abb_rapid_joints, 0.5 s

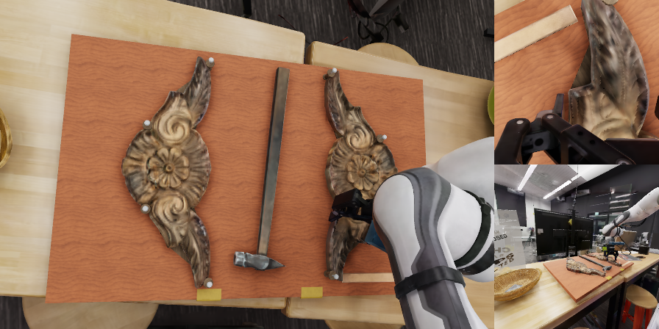R joints -5 -1 -21 -125 3 105 4, 402 -183 50, -28 18 -94, 53 85 0, 89. Camera 449 193 732, 12 -24 -96, -5 -97 24
MoveAbsJ [-5.3,-1.2,-20.6,-124.7,2.8,105.3,4.0], vmax, fine, tool0;
g_MoveTo 88.6;

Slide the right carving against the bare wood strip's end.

MoveAbsJ [-5.2,-1.3,-20.6,-124.7,2.8,105.3,4.0], vmax, fine, tool0;
g_MoveTo 45.1;
